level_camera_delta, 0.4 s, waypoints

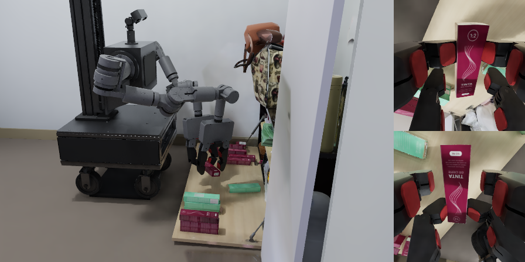R 77 838 1694, -11 99 8, -89 -7 -46, 106. L 32 850 1745, 9 98 -15, 90 -1 44, 13. Camera 973, 0 34 94, 100 0 0

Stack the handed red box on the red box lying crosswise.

R499509501500500500433 L499499501500500500491
